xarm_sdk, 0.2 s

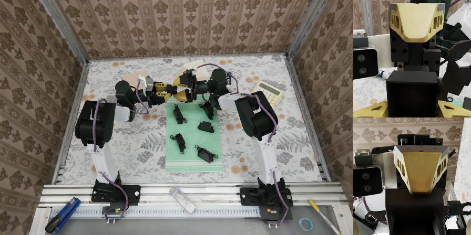R 402 58 179, -15 99 5, -3 5 -100, 77. L 396 97 175, 19 -98 3, -98 -19 3, 31. Camera -146 -2 943, 47 6 -88, 3 -100 -5
right.set_servo_cartesian([401.6, 58.1, 179.3, -86.9, 1.6, 8.6])
right.set_gripper_position(694)
left.set_servo_cartesian([395.8, 96.5, 175.3, 43.8, -87.4, 57.0])
left.set_gripper_position(276)

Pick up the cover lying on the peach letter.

right.set_servo_cartesian([401.6, 58.2, 179.1, -86.9, 1.6, 8.6])
right.set_gripper_position(661)
left.set_servo_cartesian([396.1, 96.6, 175.2, 45.7, -87.3, 55.3])
left.set_gripper_position(0)
